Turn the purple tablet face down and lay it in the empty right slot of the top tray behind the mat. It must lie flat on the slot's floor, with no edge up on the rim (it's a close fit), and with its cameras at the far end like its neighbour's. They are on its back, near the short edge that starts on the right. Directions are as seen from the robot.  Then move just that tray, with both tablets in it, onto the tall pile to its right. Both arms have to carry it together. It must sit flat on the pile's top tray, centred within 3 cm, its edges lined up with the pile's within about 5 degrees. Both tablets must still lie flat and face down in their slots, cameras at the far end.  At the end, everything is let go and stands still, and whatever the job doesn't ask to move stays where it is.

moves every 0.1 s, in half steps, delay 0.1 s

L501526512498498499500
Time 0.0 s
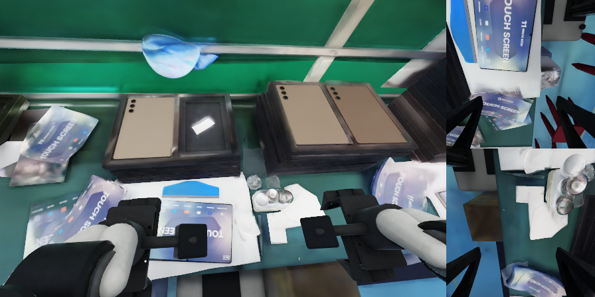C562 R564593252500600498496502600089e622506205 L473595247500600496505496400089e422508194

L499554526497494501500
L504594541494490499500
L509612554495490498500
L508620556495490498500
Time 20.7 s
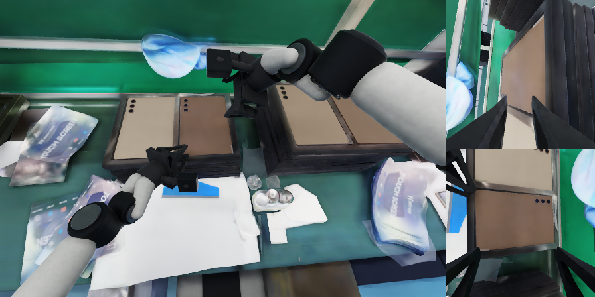C562 R510580325450583523495471595089e584529239 L484611305554537575508587451029e435563190

L478504457
L465484460
L468490475
L476506489
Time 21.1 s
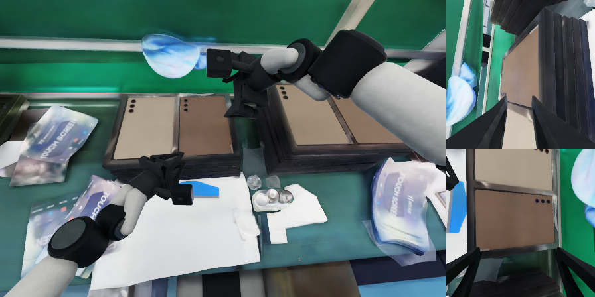C562 R510580325450583523495471595089e584529239 L481607299554538575507587450029e430560185

L494516493
L496516494
L494514495
L495510496
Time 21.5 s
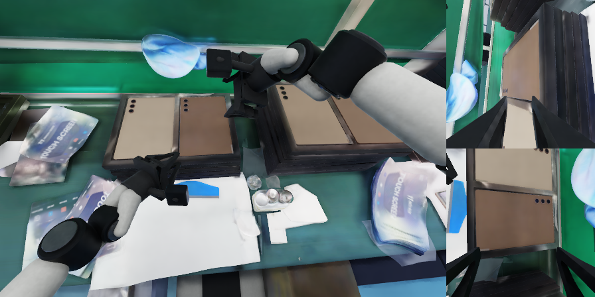C562 R510580325450583523495471595089e584529239 L480608298554539575508586450029e429558184

L499506497
hold
hold
hold
R512520492509498500485 L470502500495494498494
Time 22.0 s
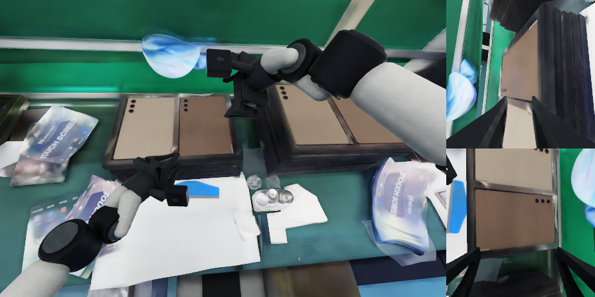C562 R510580325450583523495471595089e586530238 L480608298554539575508586450029e429558184

R526542485519496497485 L439504499490490498494
R550578472531494494465 L394506501485486500486
R565604463536494492474 L367506504481484498489
R567610458536494492462 L359510501477484498488
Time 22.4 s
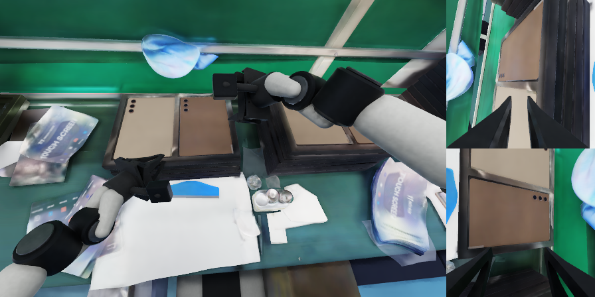C562 R516591322450578538490452587045e593534234 L463609299548544576517580443012e426554183

R563602462535494491478 L363512502475484498495
R549586469530494492474 L367514508477484496491
R539578471525494494487 L366510517479484497500
R526570476519494497484 L380516523481484498500e510498537
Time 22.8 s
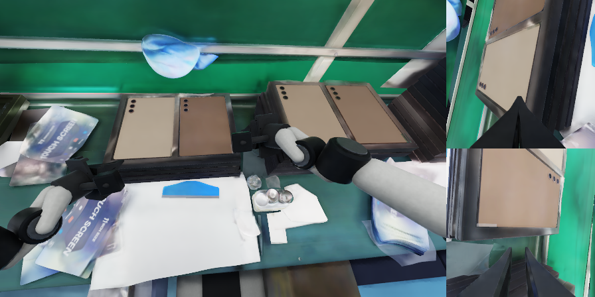C562 R526608316452570553484434574007e600542226 L434615298539557573527568432000e424549186

R518568480512496497493 L400524528483486494500
R508562486 L446534522489492495500
R499554488 L485544515495496496500
R488536492 L512538508
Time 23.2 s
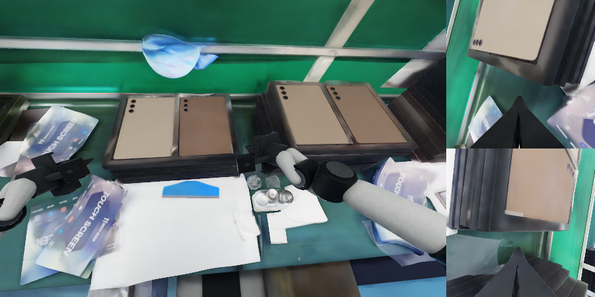C562 R530620313453569555481431570000e600547224 L418623301533562571535562430000e427552192

R491528496 L518532504
R496516500 L509510504
R497504501 L501494507
R497494503 L503488508
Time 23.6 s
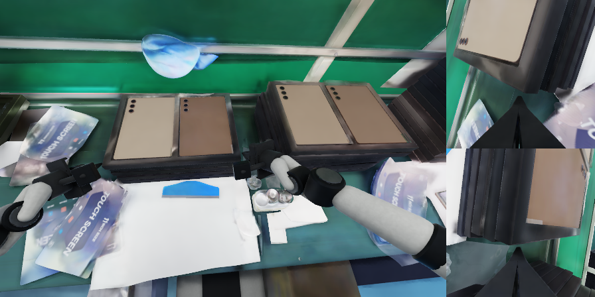C562 R529625311453569554481432571000e598549224 L420628301534562570536561429000e430555195

R498492505 L502490505
R500494504 L502492505
R500494504 L500494504
R500496504 L500492504
R500496504 L503496503
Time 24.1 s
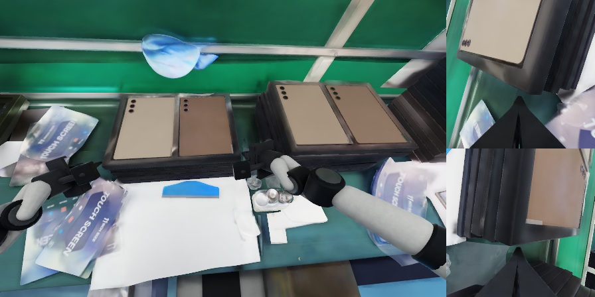C562 R529625312453569555481431570000e598549224 L420627302534562571535562429000e430555195

hold
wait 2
R478496495501498503500 L516500509500504500500
R458492490500496504500 L530498520
R443488485499494506500 L546494520502508496500
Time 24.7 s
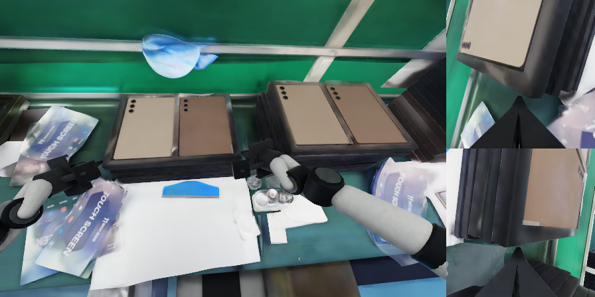C562 R527624312452568555482430569000e597550224 L422627303535562570534562429000e431555196

R435484480500490511500 L552498512502510495500
R416480473501486513500 L569498511504514491500
R397474467499482517500 L588496513505518489500
R399472466499482517500 L588496513505516489500
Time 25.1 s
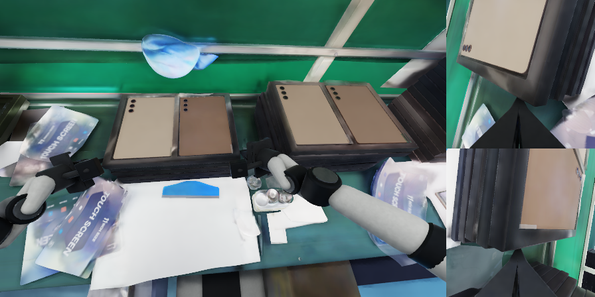C562 R527624313453568556481430569000e597550224 L422627304534563570533562428000e431555197

R401472467499482517500 L586494512506516487500
R399460451499482517500 L587484502506516487500
R397450436500482520500 L588472489507516485500
R399454418498482519500 L586474475507516485500
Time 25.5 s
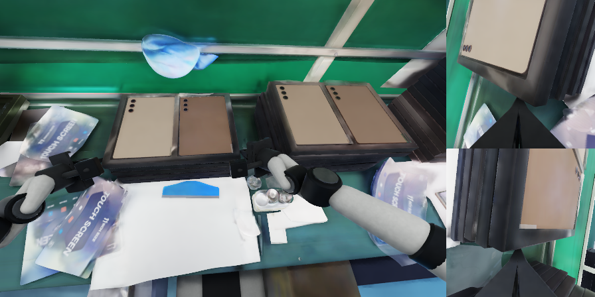C562 R527622311453567557482430569000e598549223 L422624303534563570532562428000e429554194

R400464405498480519500 L583482467507516485500
R402468401496480518500 L585490461507516485500
R404468402496482518500 L585492461505516485500
R415482420497484516500 L575504470503514484500
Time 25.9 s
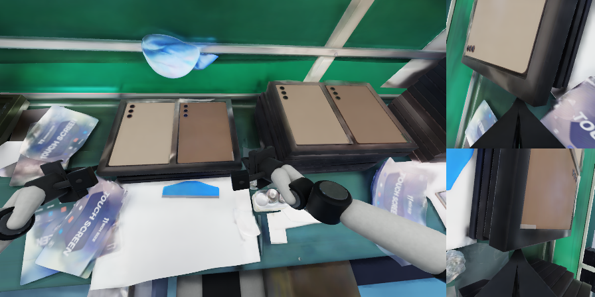C562 R527620302454568557482429568000e603547220 L422623295534563570532562428000e425551188

R426496436495486515500 L565514477502510486500
R452500456495488511500 L544508489503508488500
R473500468497492507500 L520502494503504493500
R496500480498496504500 L497498497502500496500
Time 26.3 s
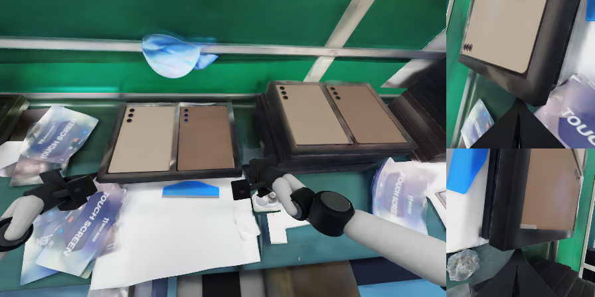C562 R528622298453568556481430569000e605547219 L422625292535563569532561428000e423550185

R518504495498500499500 L475498498500496500500
R512492473510510498514 L484484477513500506514
R502478451521520496509 L500470456526504511509
R482484437526522496515 L517474446530506516515
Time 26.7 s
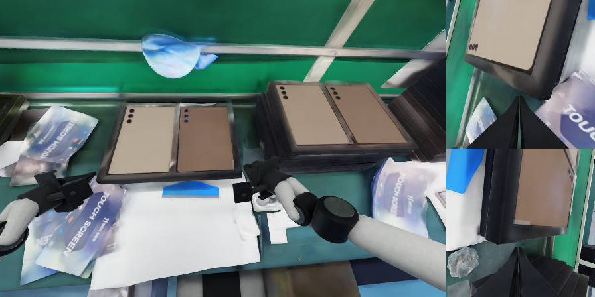C562 R528617295457562566486424563009e606548217 L422620290534556575530570435009e422548183

R480498443524524495507 L523496444526506516507
R466502459526524496516 L532504462528506517516
R450506465527522499512 L536510472528506517512
R439518470527522499518e425596467 L544514485530506516518
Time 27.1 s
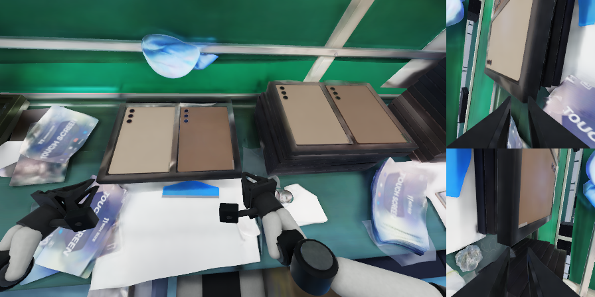C562 R523616288471547583493412547026e600557212 L429619282533544583517584448025e420546177

R442528474525522498512e412600456 L550516492531506514512
R438532472524524500518 L557518495532506512518
R441524480527526499513 L558518497532504512513e546580470
R447518485521520498514 L547516499525502509514e549576469
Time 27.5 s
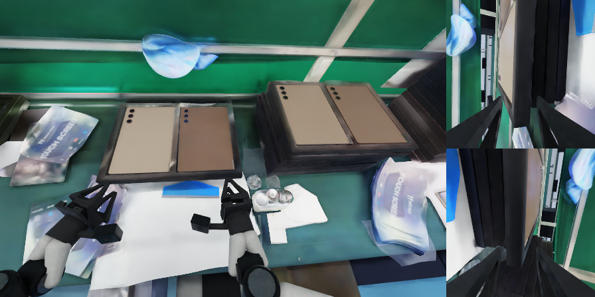C562 R512621284487529595497404529048e584573206 L439621282535529589503595468047e425556173

R455514489515516500507e417548454 L537516495520500505508
R478506495508510501500e453530464 L525510494511502500500
R494514489 L508500497
R494512489 L497498497
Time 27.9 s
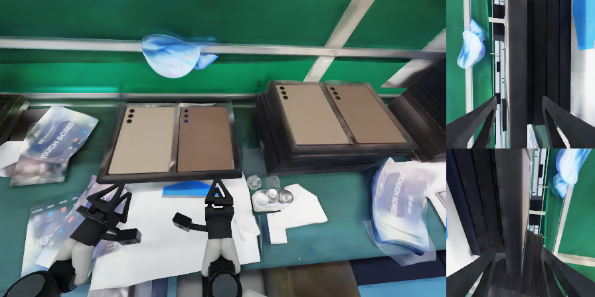C562 R507621283495521598499402521054e572580200 L445623282535522591502597475055e431565170

R496508494 L495498498
R496506494 L496498498
R499508493 L496498498
R498506495 L496500498
